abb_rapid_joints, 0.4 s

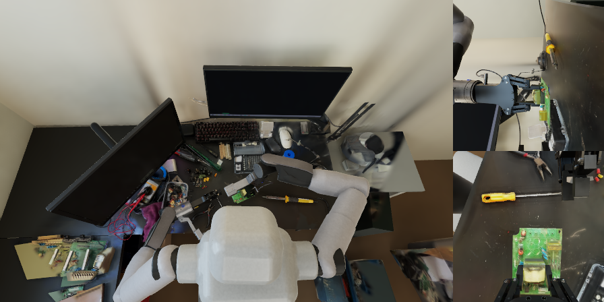R joints 70 41 -89 -113 11 45 65, 291 -35 94, -11 24 -96, 92 39 -1, 29. L joints 25 38 11 -98 86 -45 35, 287 87 104, 42 -91 -1, -1 1 -100, 25. Camera 13 50 1192, 41 0 -91, -2 -100 -1
T_ROB_R: MoveAbsJ [70.5,40.9,-89.4,-112.8,11.2,44.7,65.1], vmax, fine, tool0;
T_ROB_R: g_MoveTo 29.1;
T_ROB_L: MoveAbsJ [25.2,38.1,11.1,-98.3,85.7,-44.7,34.5], vmax, fine, tool0;
T_ROB_L: g_MoveTo 24.6;

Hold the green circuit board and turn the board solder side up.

T_ROB_R: MoveAbsJ [76.5,43.9,-91.1,-109.1,14.1,37.7,67.8], vmax, fine, tool0;
T_ROB_R: g_MoveTo 0.0;
T_ROB_L: MoveAbsJ [20.7,31.9,15.8,-98.3,86.5,-43.0,28.2], vmax, fine, tool0;
T_ROB_L: g_MoveTo 24.4;
